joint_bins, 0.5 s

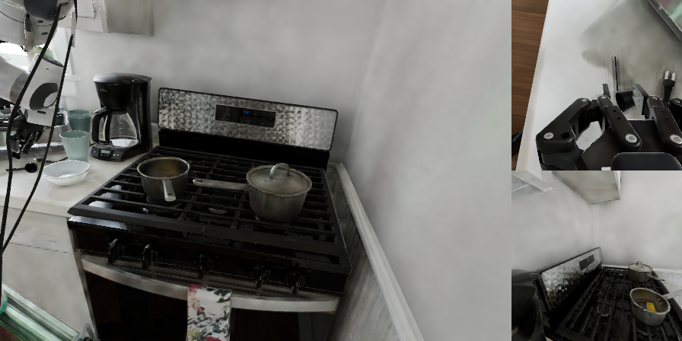R joints -21 28 62 -134 2 154 101, 360 428 80, -19 44 -88, 91 41 1, 36. Camera -107 -603 480, 85 34 -41, 41 -91 10

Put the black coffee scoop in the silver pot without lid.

159 139 102 132 127 148 129 64
